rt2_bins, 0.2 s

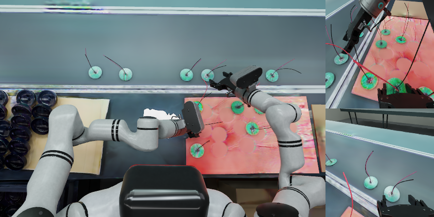R 450 -255 79, 60 34 -72, 50 -87 0, 64. L 254 -156 64, 16 -56 -81, -96 -27 0, 55. Camera 149 0 863, 21 -3 -98, 1 -100 3

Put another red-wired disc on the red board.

0 128 128 128 128 128 128 0 128 128 128 128 128 129 127
